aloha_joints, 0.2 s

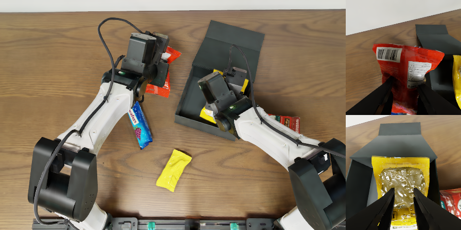R joints 32 100 59 -19 27 42, 385 -107 88, 61 -16 -77, -29 -96 -3, 34. L joints -19 101 73 -20 3 0, 452 95 151, 62 -24 -75, -33 -94 3, 31. Camera 32 31 899, 34 2 -94, 1 -100 -2
[-0.328, 1.769, 1.271, -0.351, 0.048, 0.004, 0.35, 0.560, 1.753, 1.027, -0.325, 0.473, 0.734, 0.38]

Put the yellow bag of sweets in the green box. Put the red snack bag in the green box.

[-0.329, 1.772, 1.269, -0.345, 0.005, -0.007, 0.27, 0.576, 1.770, 0.976, -0.300, 0.519, 0.769, 0.30]
